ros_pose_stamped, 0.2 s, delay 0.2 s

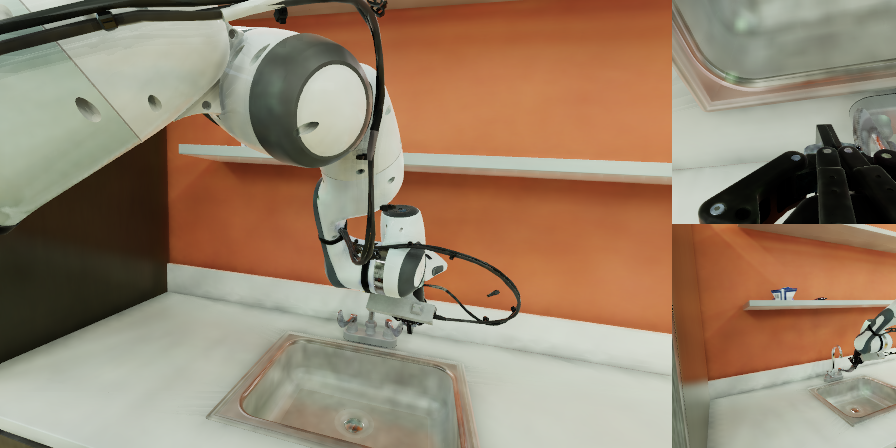R 719 -326 89, 46 -10 -88, 15 99 -3, 0. Camera -76 -352 454, 95 28 -15, 29 -96 5
pose: {position: {x: 0.7190, y: -0.3262, z: 0.0894}, orientation: {x: 0.071, y: 0.968, z: -0.033, w: 0.238}}
gripper: {position: 0.0000}

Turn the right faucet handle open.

pose: {position: {x: 0.7211, y: -0.3254, z: 0.0907}, orientation: {x: 0.071, y: 0.968, z: -0.033, w: 0.238}}
gripper: {position: 0.0001}
